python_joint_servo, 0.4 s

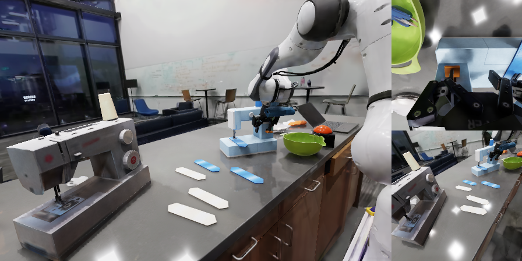R joints -30 21 -9 -110 14 151 -18, 557 -442 124, 30 -17 -94, 52 85 1, 72. Camera 31 491 414, 74 -63 -25, -66 -75 -7
arm.servo_j([-0.532, 0.375, -0.152, -1.913, 0.238, 2.636, -0.309])
arm.gripper.move(0.072)

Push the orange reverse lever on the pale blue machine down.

arm.servo_j([-0.431, 0.316, -0.177, -1.887, 0.138, 2.474, -0.148])
